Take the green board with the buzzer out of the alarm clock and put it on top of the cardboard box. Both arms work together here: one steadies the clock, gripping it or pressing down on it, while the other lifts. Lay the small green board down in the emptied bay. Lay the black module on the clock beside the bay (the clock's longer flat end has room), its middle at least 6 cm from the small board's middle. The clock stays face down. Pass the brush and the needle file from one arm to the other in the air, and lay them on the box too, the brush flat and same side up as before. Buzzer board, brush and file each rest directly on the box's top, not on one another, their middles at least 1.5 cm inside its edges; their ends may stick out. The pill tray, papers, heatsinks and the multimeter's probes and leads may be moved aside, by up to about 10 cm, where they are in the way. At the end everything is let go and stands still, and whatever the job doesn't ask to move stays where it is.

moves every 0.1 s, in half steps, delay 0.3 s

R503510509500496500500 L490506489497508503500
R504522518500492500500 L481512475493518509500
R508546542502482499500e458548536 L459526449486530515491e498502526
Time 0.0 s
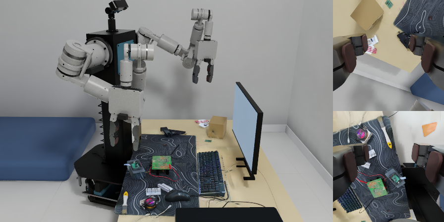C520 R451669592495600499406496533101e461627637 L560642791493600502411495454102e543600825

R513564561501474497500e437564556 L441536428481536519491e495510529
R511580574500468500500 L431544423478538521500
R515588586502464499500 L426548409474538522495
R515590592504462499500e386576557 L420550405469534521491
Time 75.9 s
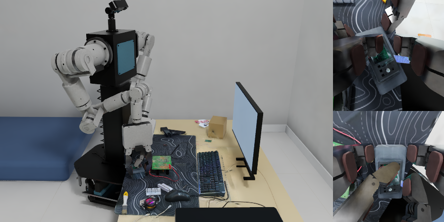C520 R462730635500600499405500469068e398657667 L452725644481580443402484512033e453661782

hold
hold
hold
hold
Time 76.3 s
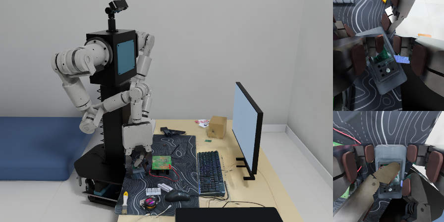C520 R462730635500600499405500469068e398657667 L452725644481580443402484512032e453661782

hold
hold
L501500502497500499500
L499498503496502499500
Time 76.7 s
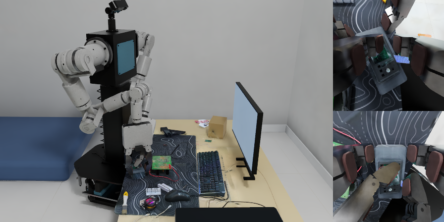C520 R462730635500600499405500469068e398657667 L452725644481580443402484512032e453662782

L498498505496502499500
L501496504494502500500
L499498504492502501500
L499498504494502500500
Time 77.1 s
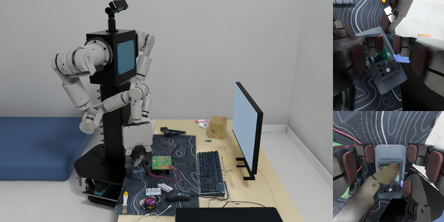C520 R462730635500600499405500469068e398657667 L451725644480579442402485513031e453662784

L500498506494502500500
L501496504492502501500
L500498506494504500500
L499498504494502500500e484504514
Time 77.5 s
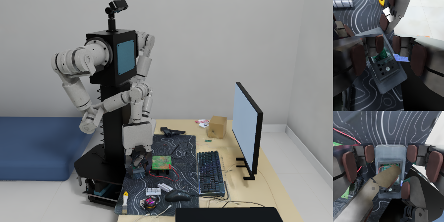C520 R462730635500600499405500469068e398657667 L451724645479576438402486515032e453664788

L501496504e479504514
hold
hold
hold
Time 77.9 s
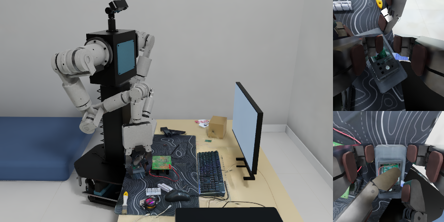C520 R462730635500600499405500469068e398657667 L451724646477573435403486518032e452665792

hold
hold
hold
hold
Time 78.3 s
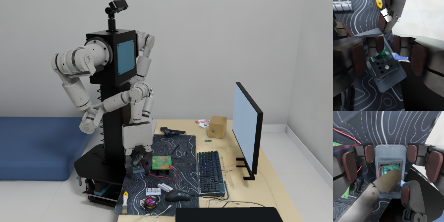C520 R462730635500600499405500469068e398657667 L451723646477573435403486518031e451665792

hold
hold
hold
hold
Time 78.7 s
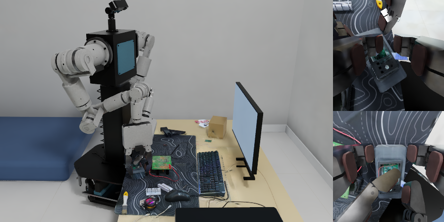C520 R462730635500600499405500469068e398657667 L451723646477573435403486518033e451665792

hold
hold
hold
hold
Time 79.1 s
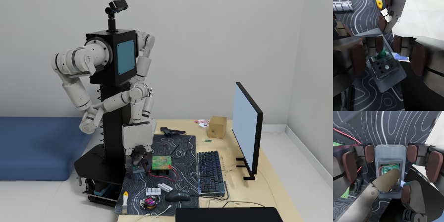C520 R462730635500600499405500469068e398657667 L451723646477573435403486518031e451665792

hold
hold
hold
hold
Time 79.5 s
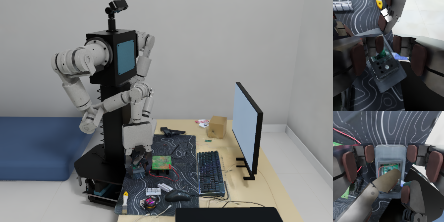C520 R462730635500600499405500469068e398657667 L451723646477573435403486518032e451665792

hold
hold
hold
hold
